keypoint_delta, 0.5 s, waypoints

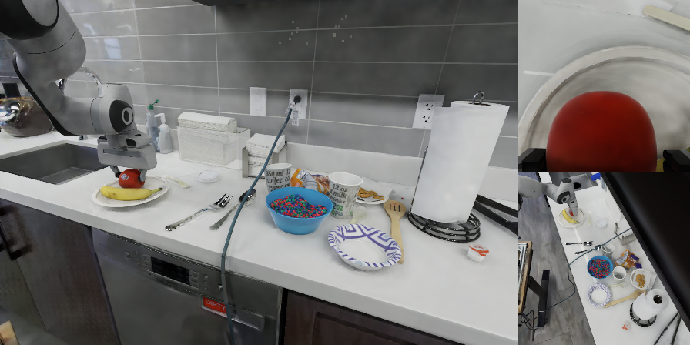R -419 345 789, 0 100 -2, 96 -1 -29, 78. Camera 400, 1 38 92, 100 -1 0

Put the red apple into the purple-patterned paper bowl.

R500519506502500504501501502
